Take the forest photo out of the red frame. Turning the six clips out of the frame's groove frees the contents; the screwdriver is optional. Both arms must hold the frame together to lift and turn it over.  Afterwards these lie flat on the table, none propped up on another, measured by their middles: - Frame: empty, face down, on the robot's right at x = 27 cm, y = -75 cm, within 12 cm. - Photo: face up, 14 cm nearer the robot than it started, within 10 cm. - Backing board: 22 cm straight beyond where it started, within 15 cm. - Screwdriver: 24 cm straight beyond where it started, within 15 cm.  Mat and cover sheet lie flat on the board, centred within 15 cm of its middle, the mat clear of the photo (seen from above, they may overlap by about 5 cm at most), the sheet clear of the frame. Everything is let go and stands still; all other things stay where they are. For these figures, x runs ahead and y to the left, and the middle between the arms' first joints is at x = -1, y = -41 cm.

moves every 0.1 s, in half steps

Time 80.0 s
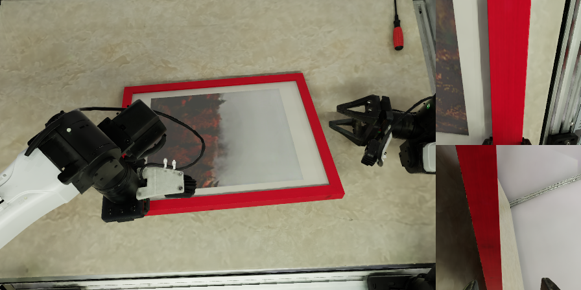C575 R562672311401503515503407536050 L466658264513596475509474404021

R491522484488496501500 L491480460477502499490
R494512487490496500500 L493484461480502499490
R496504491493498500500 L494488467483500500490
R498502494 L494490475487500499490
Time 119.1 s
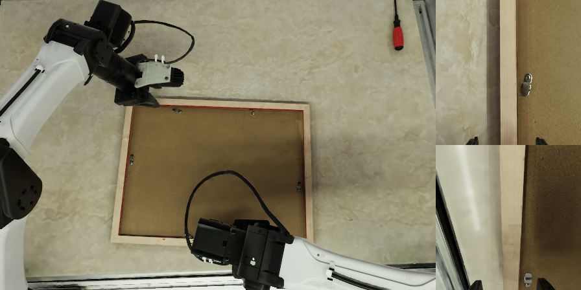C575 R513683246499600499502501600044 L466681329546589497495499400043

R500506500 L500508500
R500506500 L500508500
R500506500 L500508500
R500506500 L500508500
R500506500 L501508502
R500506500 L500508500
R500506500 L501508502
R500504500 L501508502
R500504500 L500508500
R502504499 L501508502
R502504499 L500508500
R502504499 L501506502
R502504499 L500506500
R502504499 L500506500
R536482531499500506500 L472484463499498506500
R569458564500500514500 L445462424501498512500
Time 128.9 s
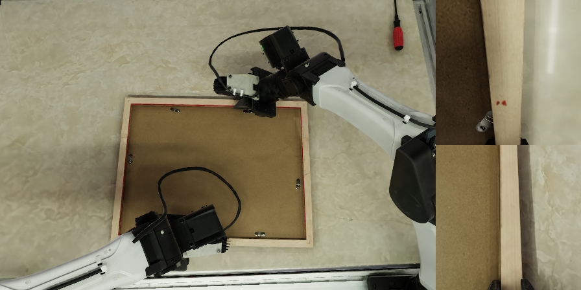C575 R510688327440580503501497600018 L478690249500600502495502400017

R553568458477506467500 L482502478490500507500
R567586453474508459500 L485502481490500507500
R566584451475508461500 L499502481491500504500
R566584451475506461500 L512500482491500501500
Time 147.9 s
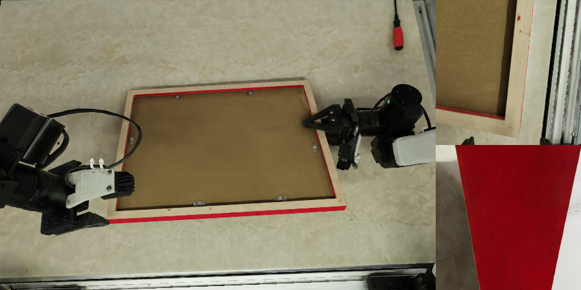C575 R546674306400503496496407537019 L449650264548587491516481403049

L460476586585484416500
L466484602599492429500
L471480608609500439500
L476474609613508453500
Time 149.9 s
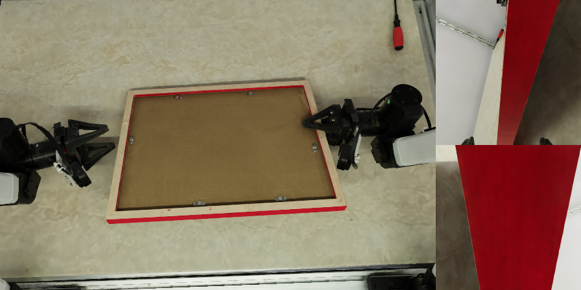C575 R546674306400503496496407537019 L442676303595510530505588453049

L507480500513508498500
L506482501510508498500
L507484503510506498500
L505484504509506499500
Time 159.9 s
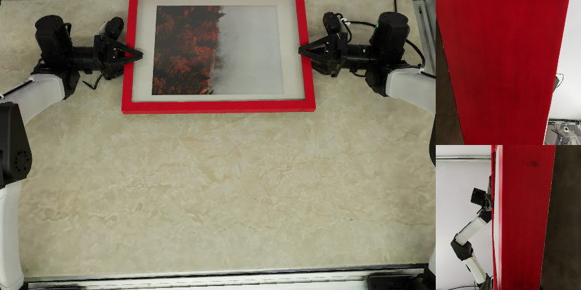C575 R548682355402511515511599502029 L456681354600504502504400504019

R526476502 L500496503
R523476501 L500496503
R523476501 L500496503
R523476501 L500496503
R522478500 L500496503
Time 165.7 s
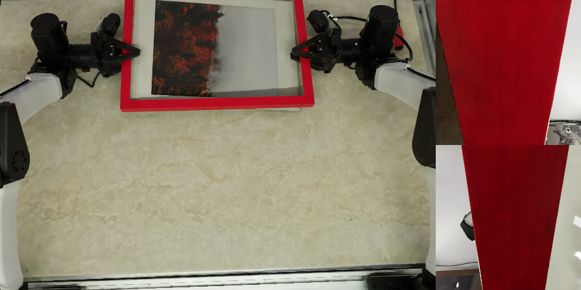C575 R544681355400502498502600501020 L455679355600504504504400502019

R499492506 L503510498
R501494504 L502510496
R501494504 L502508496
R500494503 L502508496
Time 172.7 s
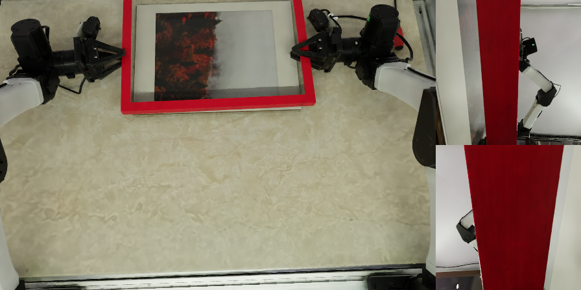C575 R544680355400503499503600501020 L446678353598508516508400502028

L502508503
L502508503
L502508503
L501508504
L502508503
L501508504
L500506503
L501506502
L501506502
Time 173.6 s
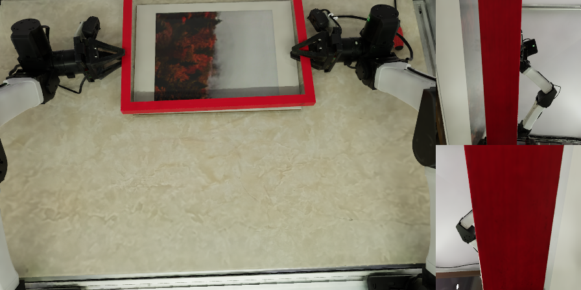C575 R544680355400503499503600501020 L446678354598509517508400503028

L501506502
L500504500
L502504499
R500492503 L502504499500502500516
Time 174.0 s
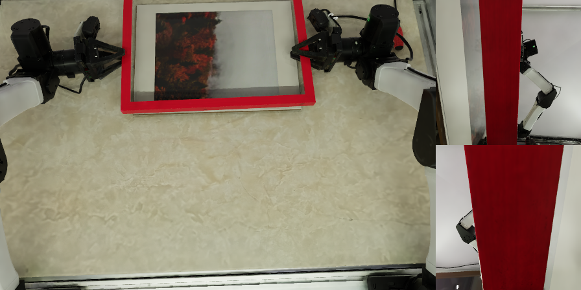C575 R544680356400503499503600501020 L446678354598509517508400503031

R500486503 L502504499500502500516
R500478500 L502506499498502501510
R499472498 L501512494
R499472498 L518514495498508497500
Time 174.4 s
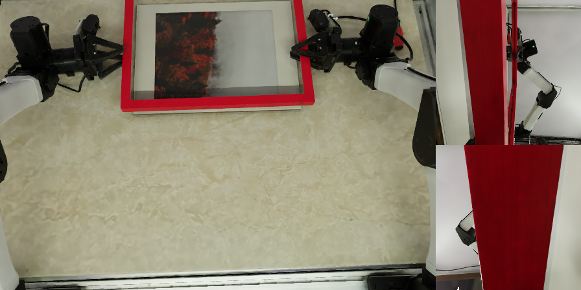C575 R544681356400503500503600499020 L446677354598509517509400502043

R500470500 L534516496498516494500
R500470500 L532516497498516494500
R500470497 L539516493497520492500
R499470496504496502490 L546516485494522492500
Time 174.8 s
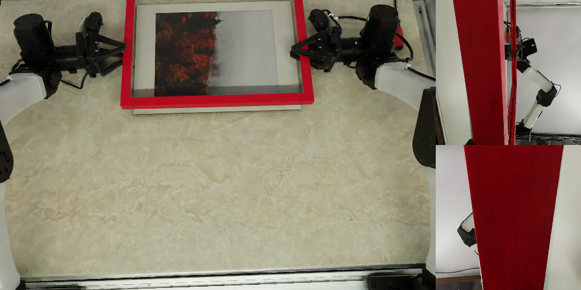C575 R544681356400504501504600499020 L447678356599507514507400501043

R501470494505494504490 L549516486494522492500
R501472494505494504490 L545516484494520492500
R501476494506494501490 L532518483494516495500
R500480493507494503490 L519518485493510497500
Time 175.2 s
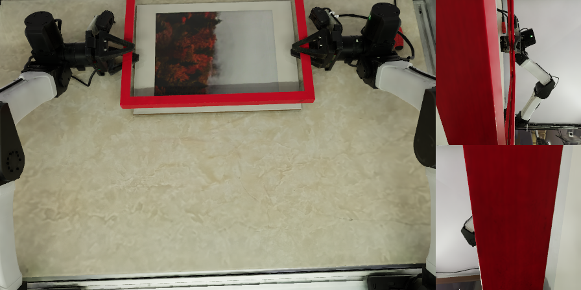C575 R544679357400504501504600499020 L452678356600504507504400500043

R498484494506494501490 L511518488493508497500
R498490494506496501490 L512520489493506497500
R499504496 L510520490493506497500
R500514497 L510522490494504499500
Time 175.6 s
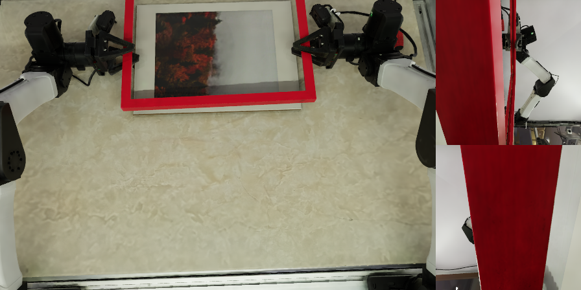C575 R544677356400503500503600501019 L452678355600504505504400500043

R500516497 L510522490493504500500
R499520498 L510514493496502501465
R500526500 L507508495496502501465
R500530500 L503502498500502500478
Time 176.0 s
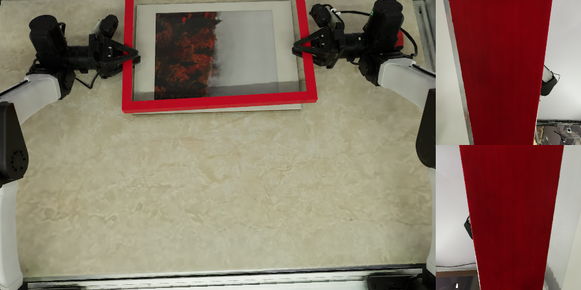C575 R544676356400503499503600502019 L453680355600504505504400501021

R502532503 L503498498497500500489
R500530503 L503500498497500500489
R500530503 L503500498497500500489
R500530503
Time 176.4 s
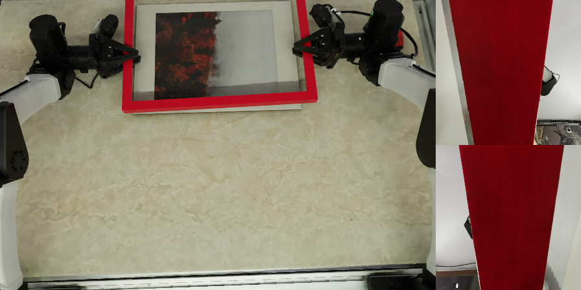C575 R544676356400503499503600502019 L453680355600504504503400501021

R500532503
R500530503
R500530503
R500530503
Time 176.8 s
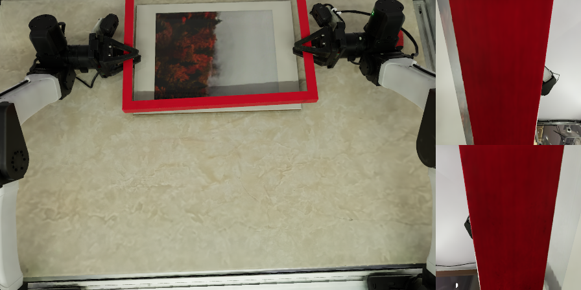C575 R544676356400502498502600502019 L453680355600503504503400501020

R500530503 L500504497
R500528503
R500520503
R499510506
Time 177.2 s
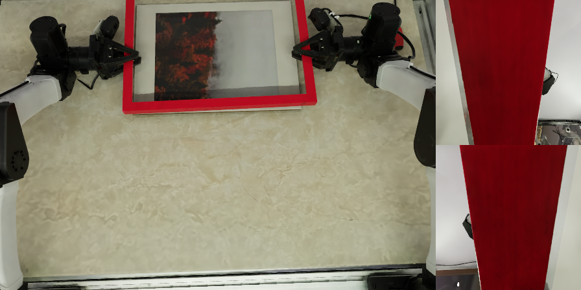C575 R544679355400502498502600501019 L453681354600503504503400502020

R499504506
R499504506
R499504506
R499504506
R499504506
R499504506
R499502506
R499502506
R499502506
R501502504
R501502504
R500500503
hold
R500472500506502501490 L499470498506500501490
R500444497513502501490 L499442496511500502490
R500434490523500501490 L500434490523500501490
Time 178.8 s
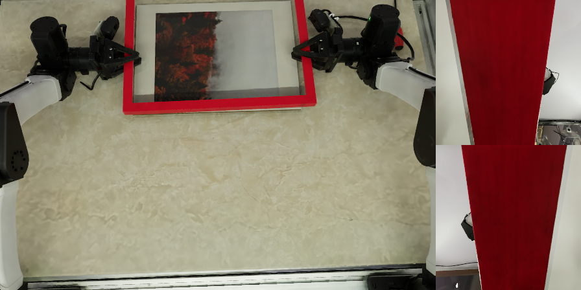C575 R545681355400503498503600501019 L454681353600504504504400502020

R500422486534500500490 L500420486534502500490
R500410483553500502490 L500412483552502501490
R501410477566498503490 L500414478564502501490
R501406470580498503490 L499410471579504501490
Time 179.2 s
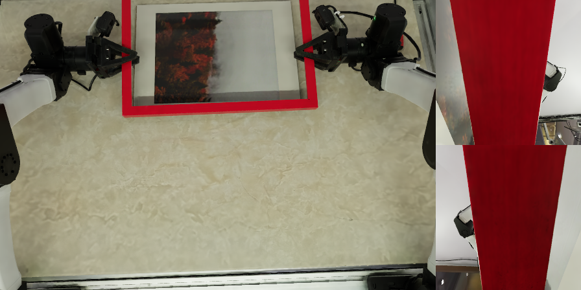C575 R545675352400503499503599517019 L454675351600504505505401486020

R500400466590496503490 L500406466589504501490
R501386460602496502490 L500396461600506503490
R501374456609494502490 L499386457609506502490
R501374453612494503490 L500390451612508503490
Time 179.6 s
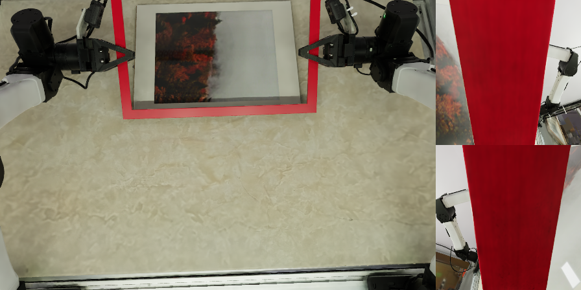C575 R545665348400503500503584555020 L454663346600504506507415448020

R502382447610492504490 L501402448610508501490
R503402444610492504490 L501424446609508502490
R502418443607492503490 L501440446606508502490
R500430441607490503490 L499452447607508503490
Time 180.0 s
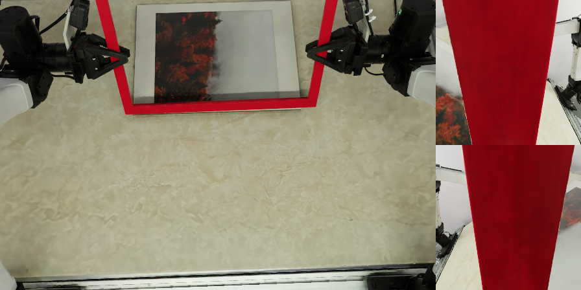C575 R546654342400504501503550587020 L455653339600504505507448415020

R500436441610490504490 L499454450609508502490
R499444440613490504490 L498462448612508503490
R501450438610490504490 L500472444610508501490
R501460438611488505490 L500486444610508501490
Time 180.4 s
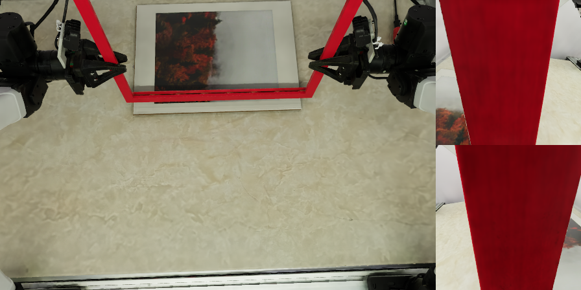C575 R546652335400504501502505600020 L455650332600504506506492400020

R501466438611488505490 L502494443610508501490
R503478437613488504490 L501504446612508500490
R501484436616486505490 L501510446613508501490
R501494436616486505490 L501520446615510500490
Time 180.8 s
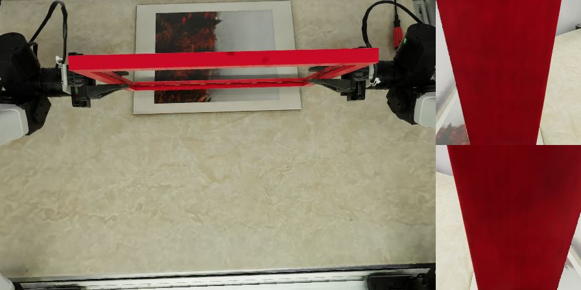C575 R546656328400505503501460592020 L455654325600504506504537407020

R501502436616484505490 L501528446615510500490
R502512433616482505490 L501542446615510500490
R502520433616480505490 L500552444615510500490
R501526431614480506490 L500558444615510500490
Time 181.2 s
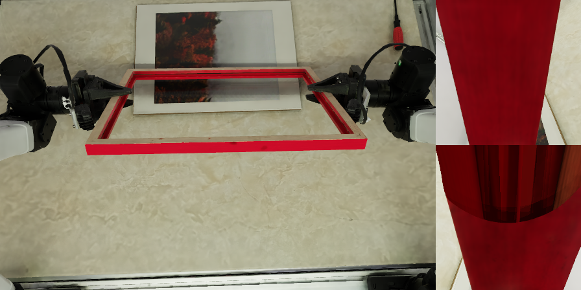C575 R546663321400506505498421561019 L456660318600503506501577436020

R501532431612480507490 L500566444612510500490
R500528434605480507490 L499560447605510500490
R500516434599480509490 L499550447599510499490
R500496437591480507490 L498524452592508499490
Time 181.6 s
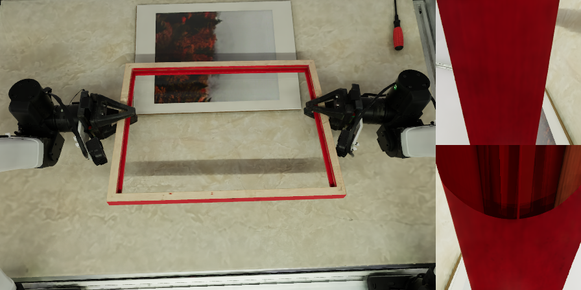C575 R547670315400505506496402519019 L456668311600502505499598478020

R499484440585480506490 L499510457585508499490
R499488442572478506490 L497512461572508498490
R498496445561478504490 L498518465560508499490
R498520448547478504490 L497540468546508500490
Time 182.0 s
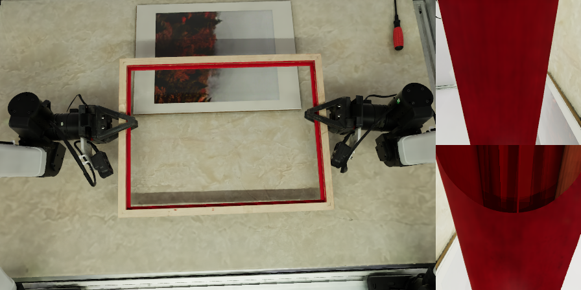C575 R547670311400503507496401485019 L457669308600501506499599513020

R499544447536480502490 L498560470534508500490
R498538452521480502490 L499554474522508500490
R498520455513480501490 L498536477512508499490
R497496461509478503490 L497512482509508499490
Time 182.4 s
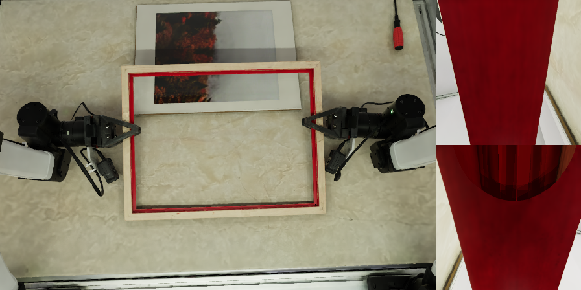C575 R547677309400502507496403475019 L457676306600501505498597523020

R498488462507478503490 L499504484504506499490
R497490461504478502490 L497504485502506499490
R498492462498480501490 L497508485497506500490
R498494462498480501490 L497508485497506500490
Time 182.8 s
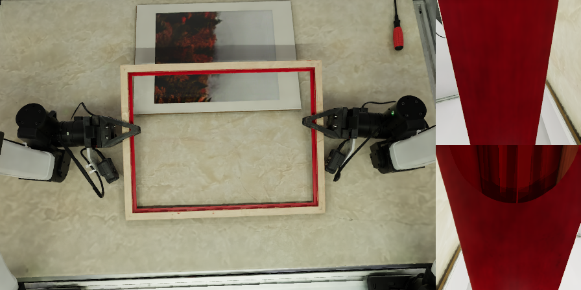C575 R547676309400502507496404471019 L457676306600500505499596526020

R498494465496480501490 L498508487496506501490
R497494468498480501490 L498506487496506501490
R498494470498480501490 L498506490497506500490
R498494472498482501490 L499504491
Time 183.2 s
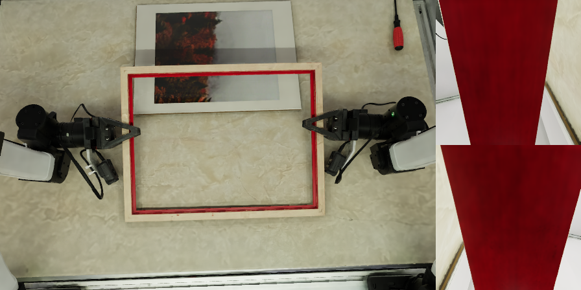C575 R547676308400502505497404472019 L457676305600500504499597526020

R498494477498484501490 L498504494
R499494481498488501490 L499504496
R499496484498490501490 L499504496
R499496488500492500490 L500504497
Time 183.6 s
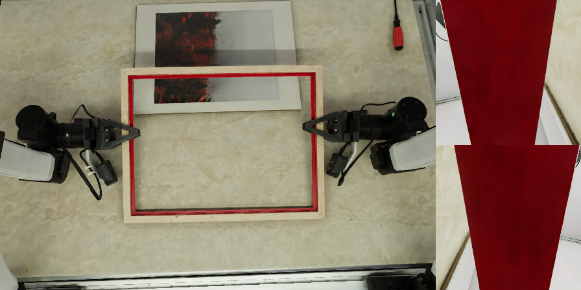C575 R547676306400501501498404473019 L456676304600500503500597525020

R499496491500494500490
R498496494
R498496497
L501500504
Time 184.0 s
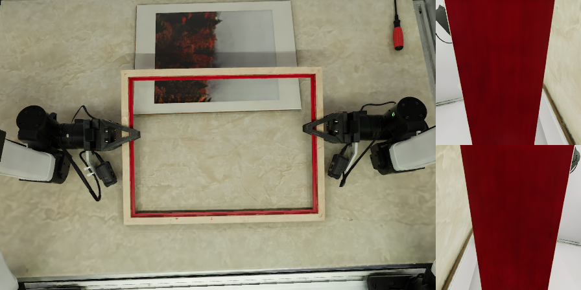C575 R547676305400501499499404473019 L456677303600500501500597524020

L501500504
L501498504
L500498507
L500498507
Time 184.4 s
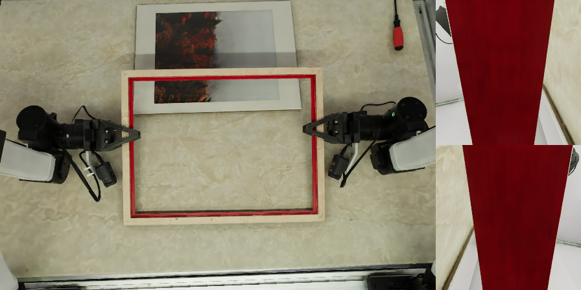C575 R547676305400501498499404473019 L456677303600500501500597524020

L500498507
R500498503 L500498507
R500498503 L500498507
R500498503 L500498507
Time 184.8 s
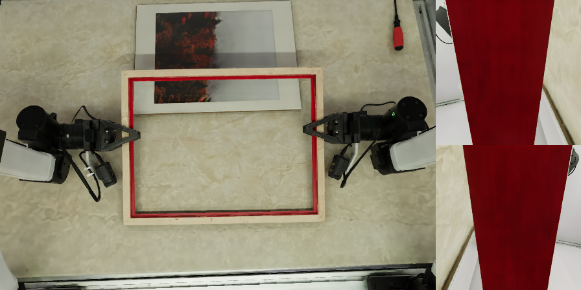C575 R547676304400501498499404473019 L456677303600500501500597524020

R499498506 L500498507
R501500504 L500498507
R501500504 L500498507
R501500504500502500528 L500498507
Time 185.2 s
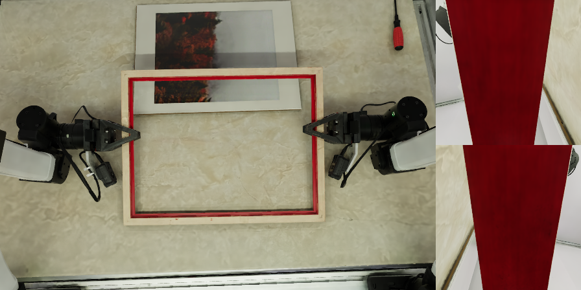C575 R547675304400501497499404473021 L456677303600500501500597524020

R501500504500502500528 L499498506
R500500507500504500523 L500498507
R509510520494512499500 L499494508506496501490
R512514524492514499500 L497494507507496500490
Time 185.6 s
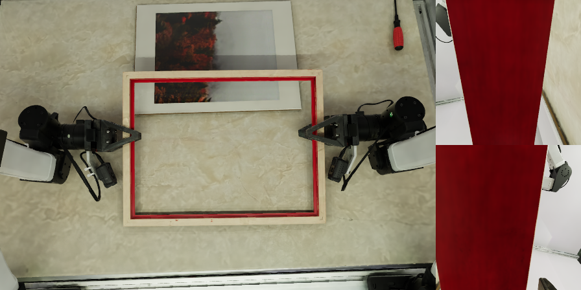C575 R545674302400501492502405469046 L457677303600500500500598521020

R510514522492514499500 L497494507507496500490
R540512523490524500500 L499492506507498500490
R568510521486532500500 L498494504506498501490
R592508514483538500500 L498494504
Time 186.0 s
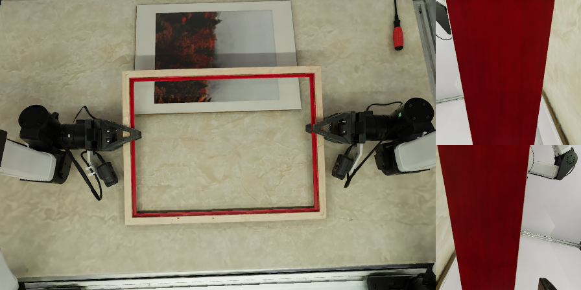C575 R552675305400501503498404471046 L457678304600500502499598521020

R598502507481538501500 L498492501
R568450514488526501500 L499488498506502498490
R539402521494512502500 L499486498506502498490
R518368529 L499486498506502498490
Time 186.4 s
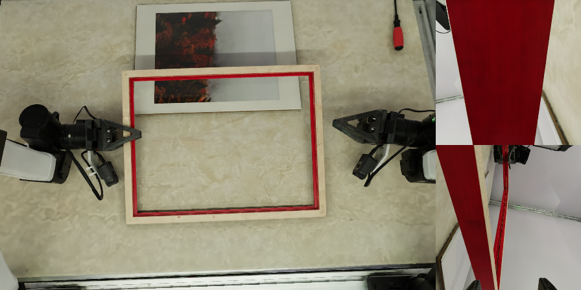C575 R563667307401501517494404473046 L457678304600501503499597523020

R515364529491500501500 L500490497
R499404540482500503500 L525492490
R486444554475500503500 L549494483501500502490
R470472562472498502500 L596498470499498506490
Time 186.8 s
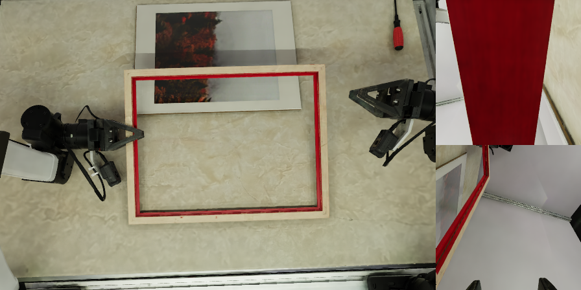C575 R564647315402500518494406467046 L460676303600500502499597525020

R462482568472498502500 L631500460497496507490
R454482571474500501500 L660508454497492509490
R457486574474500501500 L672518456494486512490
R470504555474502501500 L673522462495480513490
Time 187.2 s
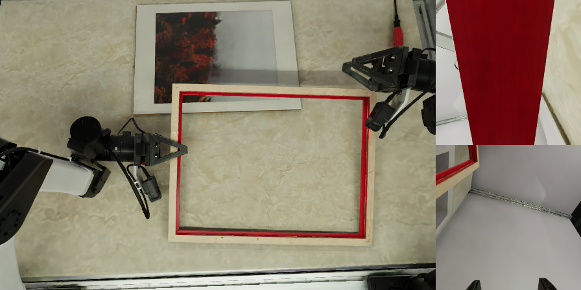C575 R558638325401500516495405469046 L486675292600504497497597524020

R481520533476502500500 L673518472498476514490
R491534511477502502500 L676512482501474512490
R492534506481502501500 L677512488504474512490
R492530506484502501500 L667516491502474510490
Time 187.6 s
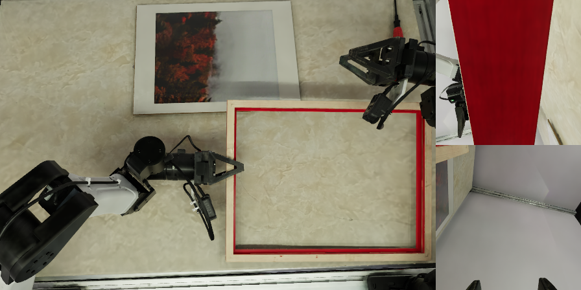C575 R558639328401501517495404473046 L516674283600507499493597524020

R492526503486500500500 L655528492501474512490
R492524503488500501500 L623538497498476511490
R494516499491500501500 L594540502497478509490
R497508500 L551554513490480514490
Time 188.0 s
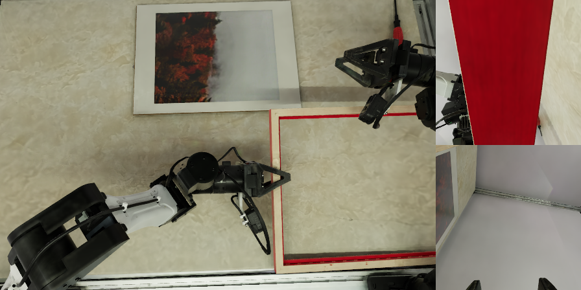C575 R557642328401501517495402479046 L537673278599509504490596524019

L522566521483482517490
L502576528475482520514
L497584527473482524507
L496588525472480534515
